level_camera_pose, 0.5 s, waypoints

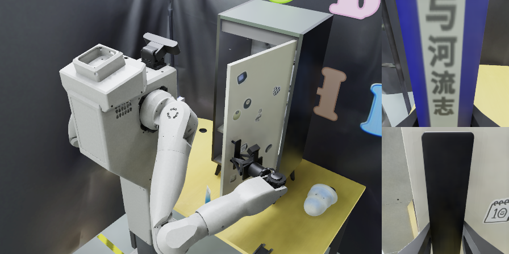R 187 951 1166, -60 6 80, 80 0 60, 31. L -126 1312 1927, 55 1 84, 84 0 -55, 36. Camera 1461, 0 56 83, 100 0 0
R547738541440506580580500560031 L468828732555501584584500445036

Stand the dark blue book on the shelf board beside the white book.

R546739541439508579579499561000 L472811688590501543543500410000
